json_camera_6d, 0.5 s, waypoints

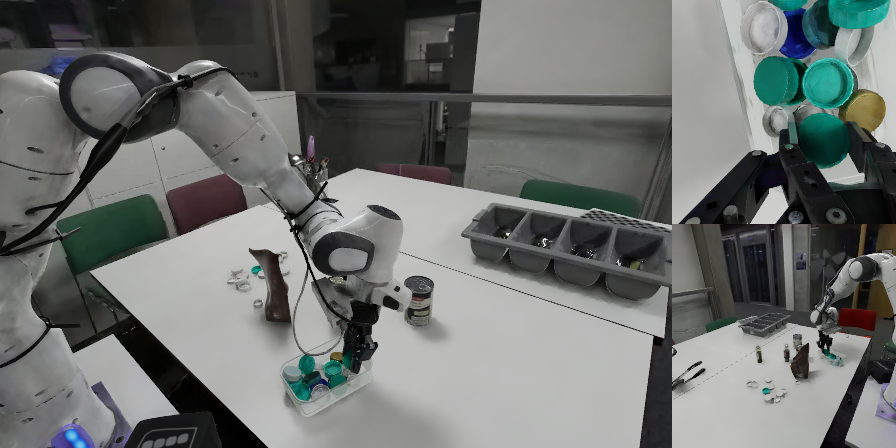R 34 293 781, -17 93 33, -35 -37 86, 40. Camera 636, -6 -91 -42
{"arm": {"position": [0.034, 0.293, 0.781], "rotation": [-0.923, -0.028, -0.384, -0.348, -0.370, 0.862], "gripper": 0.040}}

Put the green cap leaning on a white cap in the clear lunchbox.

{"arm": {"position": [0.031, 0.292, 0.779], "rotation": [-0.918, -0.033, -0.395, -0.356, -0.369, 0.859], "gripper": 0.000}}
